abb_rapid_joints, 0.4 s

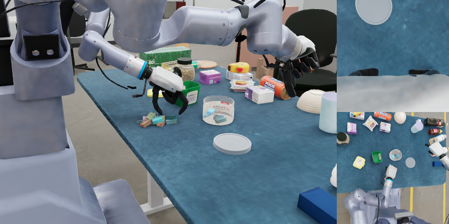R joints 30 -91 89 -53 -51 -39 -102, 549 -288 167, 7 15 -99, 67 72 16, 51, tips -21 91 123, -37 133 142, -32 79 89, -45 82 71, -59 81 57. L joints -63 -115 -15 -97 22 79 72, 340 -8 32, -2 -15 -99, 89 -46 5, 51, tips -3 90 126, 14 133 146, 18 81 91, 33 83 75, 50 82 65. Camera -15 -868 413, 35 86 -38, 93 -38 0
T_ROB_R: MoveAbsJ [30.0,-91.3,89.1,-53.1,-51.1,-39.5,-101.8], vmax, fine, tool0;
T_ROB_R: g_MoveTo 50.9;
T_ROB_R: Set_thumb [-20.9,90.7,123.3];
T_ROB_R: Set_index [-36.8,133.0,142.3];
T_ROB_R: Set_middle [-32.4,79.4,89.4];
T_ROB_R: Set_ring [-45.0,81.7,71.1];
T_ROB_R: Set_little [-59.5,81.1,56.9];
T_ROB_L: MoveAbsJ [-63.0,-115.3,-15.2,-97.5,22.2,79.1,72.4], vmax, fine, tool0;
T_ROB_L: g_MoveTo 50.9;
T_ROB_L: Set_thumb [-2.6,90.2,125.6];
T_ROB_L: Set_index [13.5,133.3,145.8];
T_ROB_L: Set_middle [17.7,80.8,90.7];
T_ROB_L: Set_ring [32.7,82.8,75.1];
T_ROB_L: Set_little [49.6,81.6,65.0];

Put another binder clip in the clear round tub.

T_ROB_R: g_MoveTo 56.7;
T_ROB_R: Set_thumb [-20.7,91.4,122.5];
T_ROB_R: Set_index [-36.8,132.8,142.3];
T_ROB_L: MoveAbsJ [-65.5,-117.4,-13.1,-92.6,22.1,79.5,68.9], vmax, fine, tool0;
T_ROB_L: g_MoveTo 50.5;
T_ROB_L: Set_thumb [-2.6,90.4,125.3];
T_ROB_L: Set_index [13.5,132.9,145.8];
